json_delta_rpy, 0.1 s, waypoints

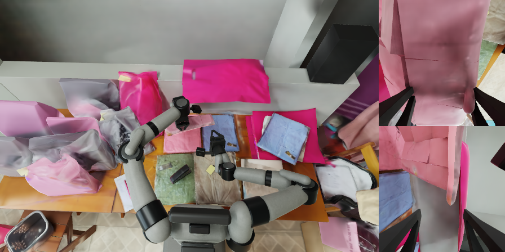R 427 -65 304, 93 25 -26, 26 3 96, 60. L 479 102 310, -14 -5 -99, -93 -34 15, 68. Camera -100 22 1246, 52 3 -85, 5 -100 -1

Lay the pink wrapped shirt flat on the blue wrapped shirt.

{"right": {"position": {"x": -1.0, "y": 20.0, "z": 10.0}, "rotation": {"roll": 0.1, "pitch": -2.6, "yaw": 1.9}, "grip": 0.60}, "left": {"position": {"x": -1.5, "y": -9.1, "z": 18.6}, "rotation": {"roll": 0.3, "pitch": -1.6, "yaw": -0.2}, "grip": 0.65}}
